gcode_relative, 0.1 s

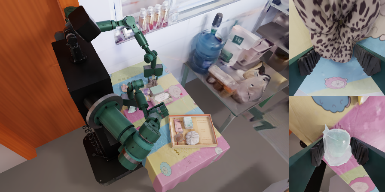R 193 55 22, 4 5 -100, 81 -59 0, 48. L 462 234 19, 0 1 -100, -94 34 1, 65. Camera -75 -649 1230, 27 52 -81, 89 -46 0

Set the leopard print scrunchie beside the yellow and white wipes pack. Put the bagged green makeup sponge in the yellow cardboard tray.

T1 G91 G1 X0.0 Y0.0 Z0.0 A0.0 B0.0 C0.0 S4.6
T2 G91 G1 X1.0 Y0.1 Z1.4 A-0.1 B0.0 C0.1 S25.5
